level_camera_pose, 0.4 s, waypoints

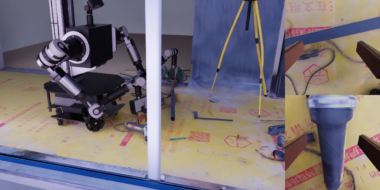R -3 813 1697, 12 98 -13, -71 0 -71, 73. L 258 720 2181, 0 100 -4, -32 -3 -95, 74. Camera 919, 0 34 94, 100 0 0
R499703674512598487429500429073 L565680795500600496468497405074

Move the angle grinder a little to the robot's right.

R499717676513598488431500428074
